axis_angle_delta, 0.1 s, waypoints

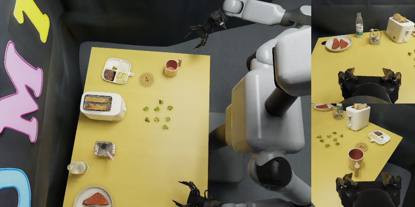R 264 -494 177, 61 36 -71, 62 -78 14, 89. L 288 335 195, 77 -22 -60, -25 -97 3, 89. Camera 391 251 1391, 3 -28 -96, -100 -9 0

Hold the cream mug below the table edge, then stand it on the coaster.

right position: -0.2 1.9 -2.6; rotation: -0.07 0.79 0.60 2.4
